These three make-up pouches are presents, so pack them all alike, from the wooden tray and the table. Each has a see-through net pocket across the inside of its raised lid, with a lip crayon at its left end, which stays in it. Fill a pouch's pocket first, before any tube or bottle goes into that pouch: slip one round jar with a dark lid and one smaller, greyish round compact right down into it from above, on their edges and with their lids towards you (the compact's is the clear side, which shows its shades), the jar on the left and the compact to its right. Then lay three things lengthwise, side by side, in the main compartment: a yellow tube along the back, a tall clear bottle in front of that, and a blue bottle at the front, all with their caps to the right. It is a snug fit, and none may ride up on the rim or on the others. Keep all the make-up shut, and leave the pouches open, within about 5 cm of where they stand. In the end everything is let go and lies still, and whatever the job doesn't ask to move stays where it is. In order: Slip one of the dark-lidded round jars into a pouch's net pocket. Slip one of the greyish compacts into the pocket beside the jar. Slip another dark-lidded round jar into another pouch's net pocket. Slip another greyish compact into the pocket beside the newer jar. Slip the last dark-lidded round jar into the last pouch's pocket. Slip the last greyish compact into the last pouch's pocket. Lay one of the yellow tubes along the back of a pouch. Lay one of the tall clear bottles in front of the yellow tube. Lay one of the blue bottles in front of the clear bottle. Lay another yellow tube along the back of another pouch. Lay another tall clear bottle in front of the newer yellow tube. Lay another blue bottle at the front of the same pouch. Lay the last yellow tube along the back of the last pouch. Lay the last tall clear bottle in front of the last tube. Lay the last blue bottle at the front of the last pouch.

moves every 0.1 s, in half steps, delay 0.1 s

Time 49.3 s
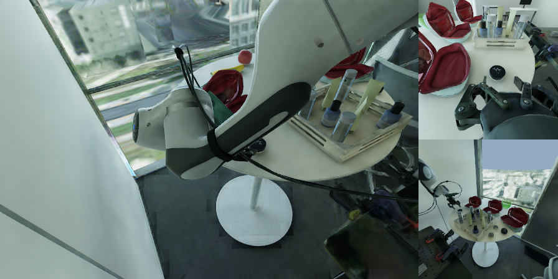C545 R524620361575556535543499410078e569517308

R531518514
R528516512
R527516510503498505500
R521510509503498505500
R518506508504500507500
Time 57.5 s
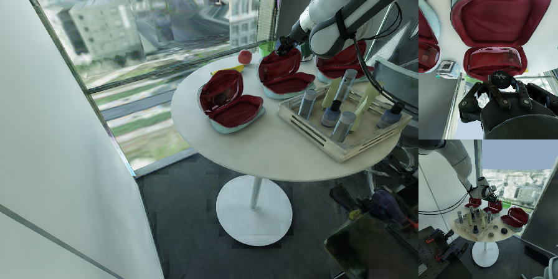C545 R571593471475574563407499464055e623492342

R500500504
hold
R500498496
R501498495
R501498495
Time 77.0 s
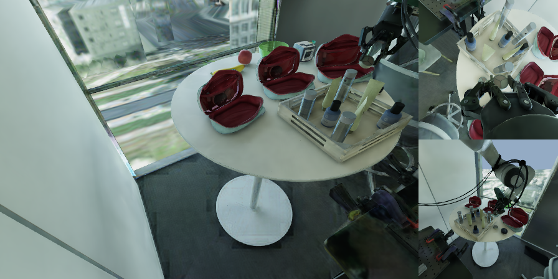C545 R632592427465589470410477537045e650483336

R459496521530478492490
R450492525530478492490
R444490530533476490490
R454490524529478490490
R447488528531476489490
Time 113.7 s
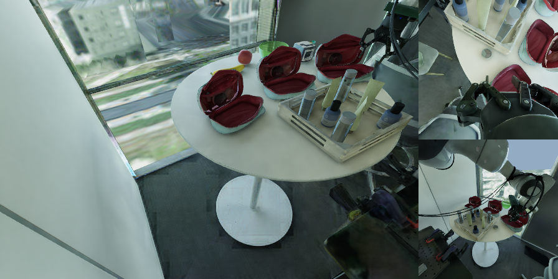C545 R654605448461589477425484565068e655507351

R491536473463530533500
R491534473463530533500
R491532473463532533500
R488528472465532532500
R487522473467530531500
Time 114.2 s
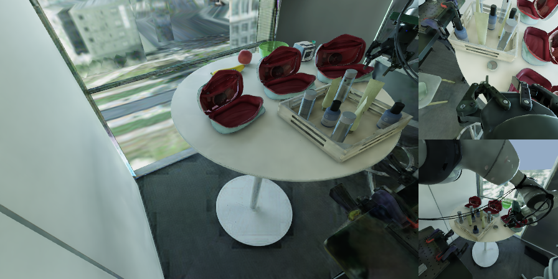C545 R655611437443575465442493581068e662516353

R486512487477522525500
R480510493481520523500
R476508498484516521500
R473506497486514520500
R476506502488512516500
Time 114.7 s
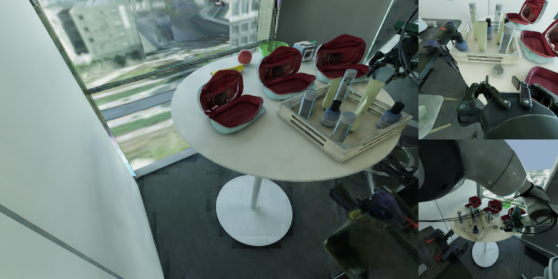C545 R655615431432563463452500588068e667521353

R480508505494510513500
R482508506497508511500
R482508506498506513500
R482510506500506512500
R485512506500506512500
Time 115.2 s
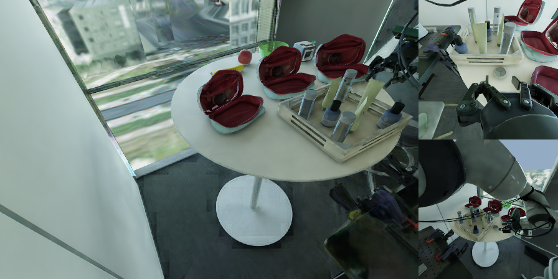C545 R654617429430561462454503589068e668522354

R484508509500506512500
R486506512502506511500
R486502515503506510500
R487500517503506510500
R486498520503506510500
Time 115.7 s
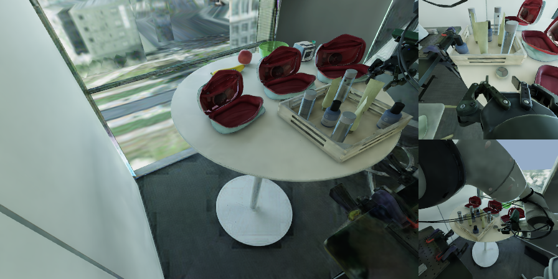C545 R654619427429559461454504589068e668523354

R486498520503504510500
R491500517504504507500
R495502512
R499502510
R501502509
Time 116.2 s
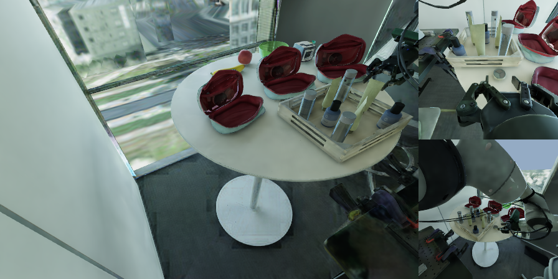C545 R652618429426557464457501590068e668524354

R502502508
R502502503
hold
hold
hold
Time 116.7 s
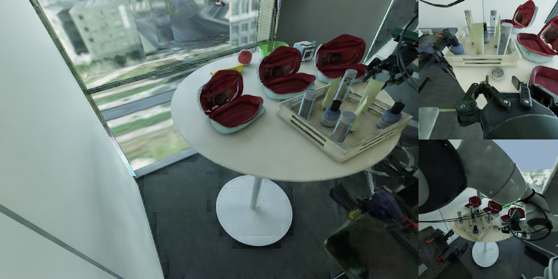C545 R652618430426557465457500590068e668525354

hold
R494504497
R488508495
R475514489
R464522482
R468520481
R466522478
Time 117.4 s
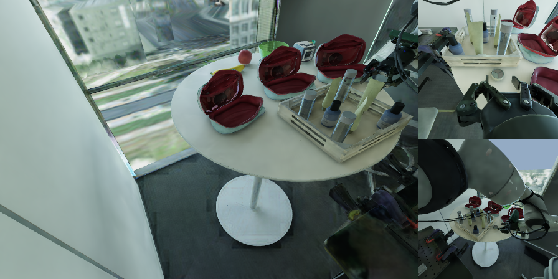C545 R649621429426557464456500590068e668525354

R469516479
R471512478
R479504480
R479500480
R482498481
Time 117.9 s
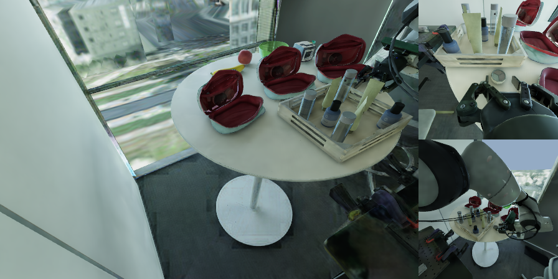C545 R645625428426557464456500590068e666525355

R480498482
R480498482
R483500482
R485502481
R488498484
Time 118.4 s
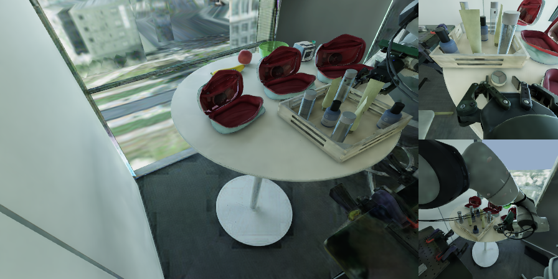C545 R643627427426557464456500590068e665524355

R491494484
R492492486
R493490488
R493490488
R493490488
R494490485
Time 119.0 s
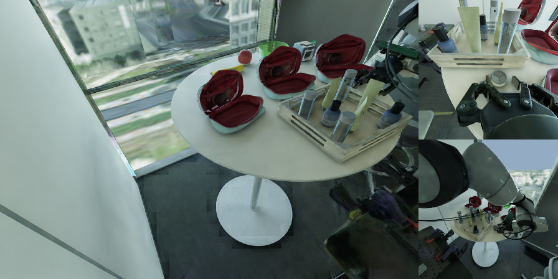C545 R642627428426557465456499590068e665523355

R493496481
R495504480496500500460
R497510483496500500460
R500512488496500500460
R502510496498500501460
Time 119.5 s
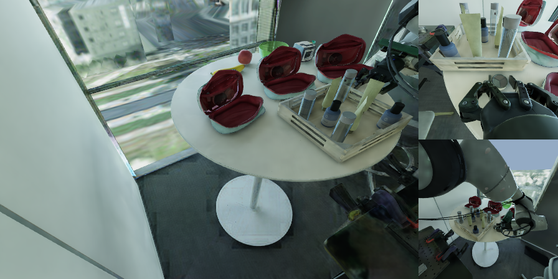C545 R641626425426557464457501590045e664519354

R503504501500498500460
R503504501500498500460
R503504501500498500460
R503504501
R503504501
R503504501
R503504501
R503504501
R503504501
R503504501
R503504501
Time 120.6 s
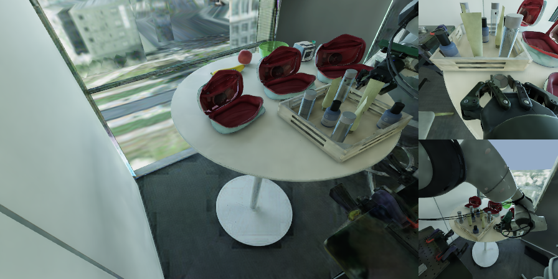C545 R641626425426557464456500590045e664520354

R503504501
R503504501
R501504502
R501504502
R501504502
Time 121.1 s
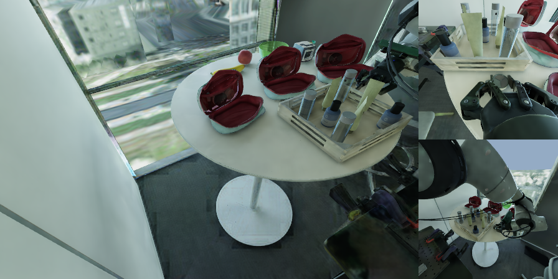C545 R641626425426557463456500590045e664520354

R501504502
R501504502
R506490499
R510476497
R514458508502498496490
R515440519506496494490
R514432536516490488490
R513430546525482483490
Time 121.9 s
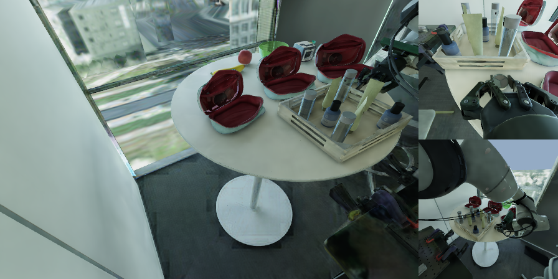C545 R644623428427559465455499589045e664519354

R511432551534476478490
R510438557538474473490
R506444559541474471490
R504446558543474470490
R503450556544472472490
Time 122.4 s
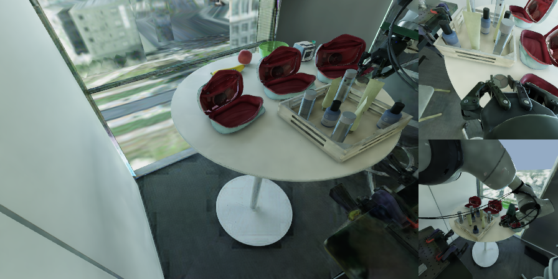C545 R646615440442576470441487580045e659514354

R501452553542472473490
R502454547542472473490
R504454546542474473490
R504454544542474473490
R505452541542474473490
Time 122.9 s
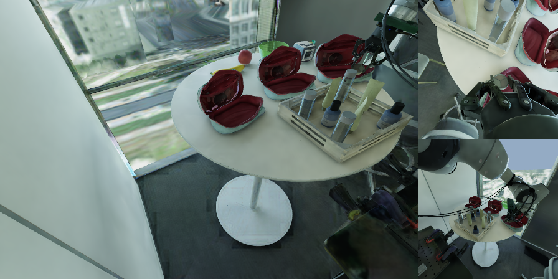C545 R647610453460591484425478563045e652507352

R504450539542474473490
R506448538542472473490
R505448536541472471490
R505448536542472473490
R504448535542472473490
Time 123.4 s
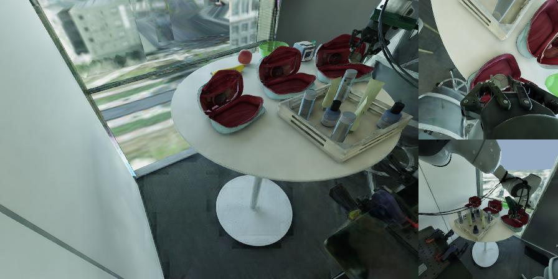C545 R649605466478597505412478543045e647501350

R506446534542472473490
R506446534541472474490
R504446535541474474490
R500450537542474473490
R499452538542472473490
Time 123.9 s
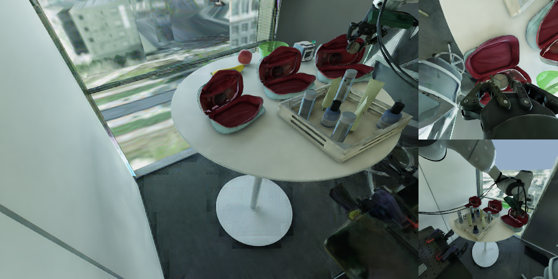C545 R651599478491595528404485522045e643497348

R498456536541472474490
R497456534539474475490
R495462519529480483490
R494468517522484487490
R492474518517488490490
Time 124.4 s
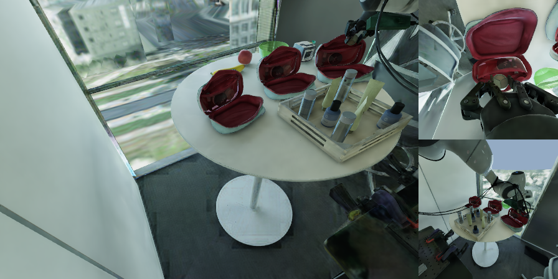C545 R652595487499588547400496506045e642497348

R491476521515490494490
R491480521513492495490
R490482519511492496490
R489488518511494498490
R488492516509496499490
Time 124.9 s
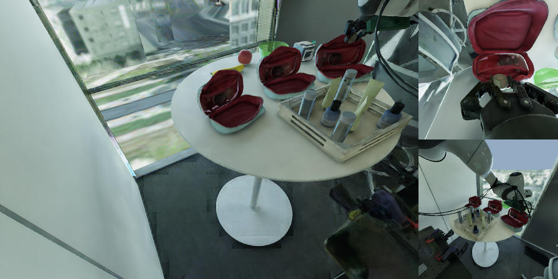C545 R653595489501586551400500501045e642498348

R488498516507498500490
R488500516507498500490
R488496516507498500490
R489490513507498500490
R488484511507498500490
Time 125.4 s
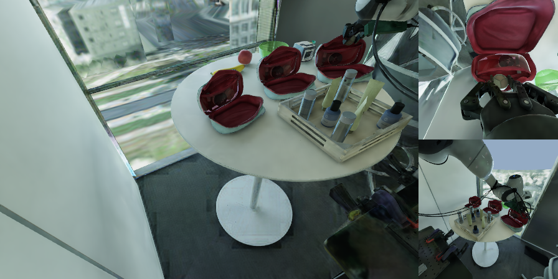C545 R652598490501585552400501501045e642500349

R487480510505498501490
R489480509505498501490
R489480509505498501490
R491482505
R497488502
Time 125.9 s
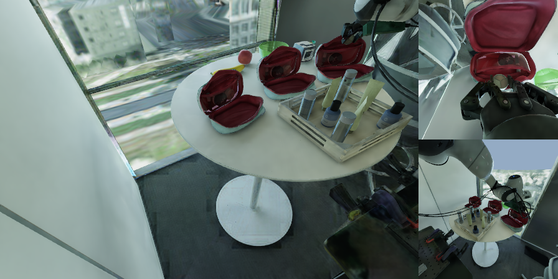C545 R651596492501584554400501500045e642501350

R501492497
R502494496
R501496495
R499496494
R497498495
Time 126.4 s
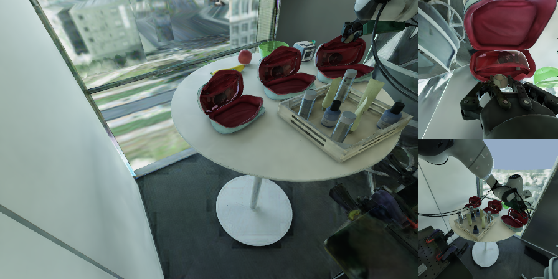C545 R651595492500584555400501500045e642500350

R497498495
R499500494
R500502493
R500504493
R500504493
R500502493
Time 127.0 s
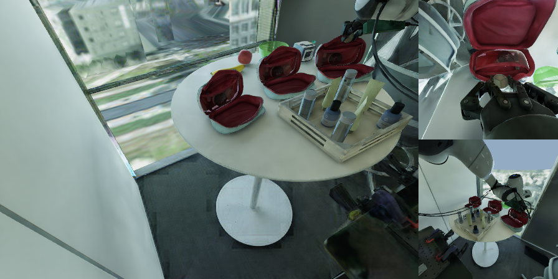C545 R651595492500584555400500500045e642500350

R499500494
R500500496
hold
hold
hold
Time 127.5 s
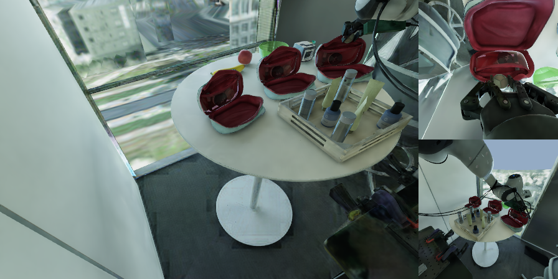C545 R651595492500584554400500500045e642500349

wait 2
R500502507
R498504513
R499512522
R498520529
R500532532
R501544534
R502552531497500499490
R504554528496500500490
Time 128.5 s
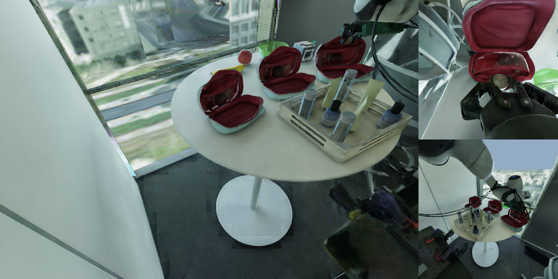C545 R651599492500585553400500500045e642502350

R506544527493500500490
R509534527493500500490
R513526527488502500490
R518524527487502501490
R523524524484502500490
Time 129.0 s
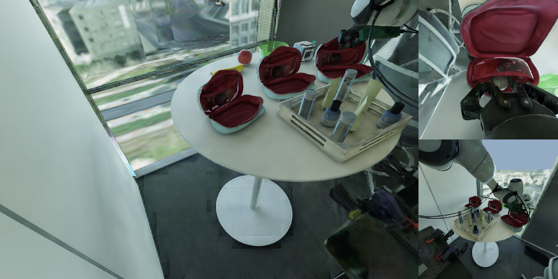C545 R651604492500589546400500499045e643506353

R526526522481500499490
R522524522486500499490
R522522522488500500490
R523524519488500500490
R519524517488500500490
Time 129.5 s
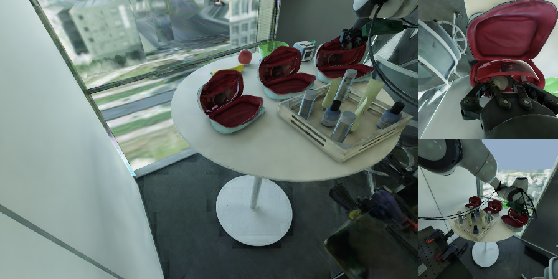C545 R654606491499593536400500499045e644510354

R517518513490502499490
R515514510492502498490
R512512509495500499490
R509512511
R506512515
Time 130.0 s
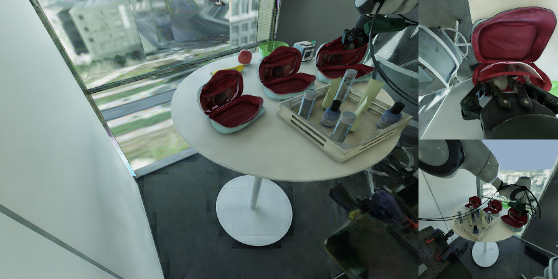C545 R656606490500595531400500500045e644512355

R505512516
R505512516
R505510516
R505504516
R504498514
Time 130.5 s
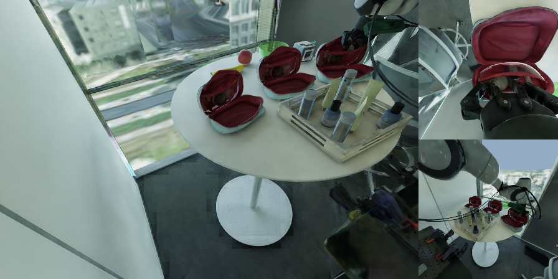C545 R656609490500595530400500500045e645514356

R501494509
R501492506
R499492503
R498492501
R498494501
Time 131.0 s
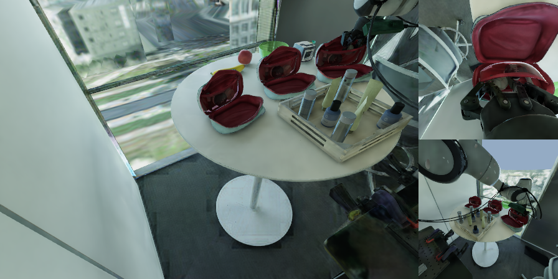C545 R657609492500595531400500500045e645516356

R497494499
R499496498
R498498497
R498498497
R498498497
R498498497
R498498497
R498498497
R498498497
R498498497
R498498497
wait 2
R498500497
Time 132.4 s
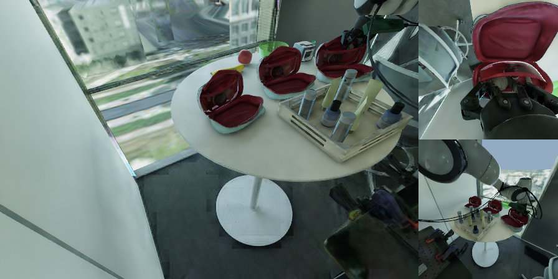C545 R657608492500595531400500500045e645516356

R498502497
hold
hold
hold
hold
